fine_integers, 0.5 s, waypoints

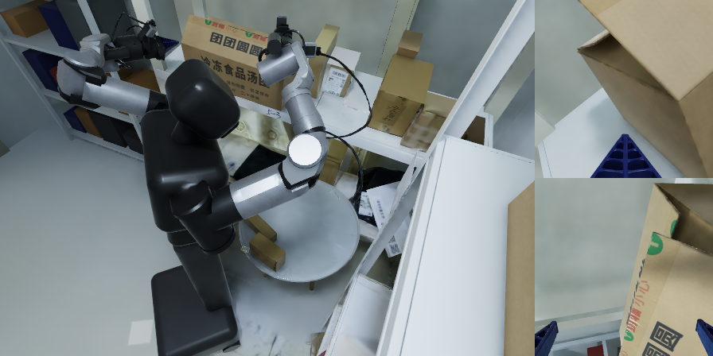R 391 276 797, 41 88 -23, -12 -20 -97, 103. L 75 619 701, 94 32 -12, 21 -83 -52, 0. Camera 17 -617 1228, 22 61 -76, 94 -34 0
39082,27629,79667,-17647,4112,-2857,10332,7526,61919,70140,-19918,2258,-16120,0

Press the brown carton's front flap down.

41192,33342,79789,-17617,4198,-2824,10340,7522,61932,70159,-19904,2258,-16113,0
